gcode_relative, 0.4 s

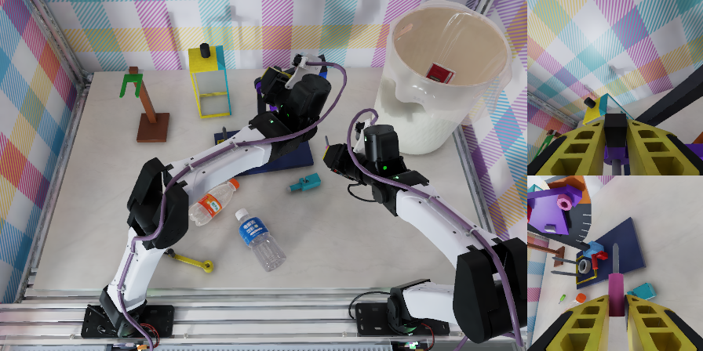R 346 -164 153, 67 45 -59, -2 -79 -61, 13. L 473 -32 295, 96 25 -16, 12 -81 -57, 18. Camera -166 -6 948, 50 1 -87, -1 -100 -1

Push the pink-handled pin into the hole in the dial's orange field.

T1 G91 G1 X13.7 Y19.7 Z6.9 A2.8 B-0.9 C1.7 S0.0
T2 G91 G1 X0.0 Y0.0 Z0.0 A0.0 B0.0 C0.0 S0.0
